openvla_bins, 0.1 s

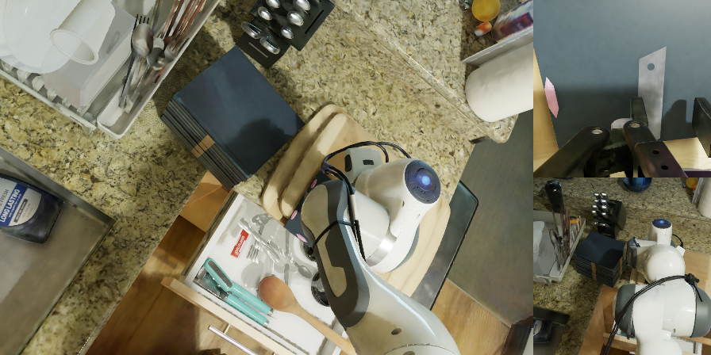R 114 65 1046, -35 17 92, -63 68 -37, 37. Camera 1000, 36 -17 -92

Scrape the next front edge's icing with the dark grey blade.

127 128 130 128 128 128 105
